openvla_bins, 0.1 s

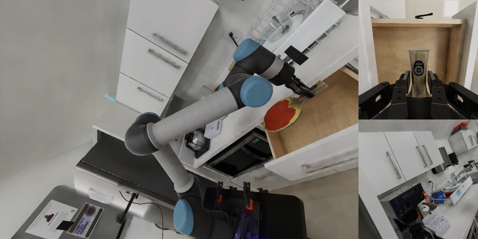R 467 -103 501, 88 45 16, -21 66 -72, 29. Camera 500, -88 -45 -15

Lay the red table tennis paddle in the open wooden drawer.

143 136 131 129 128 128 1
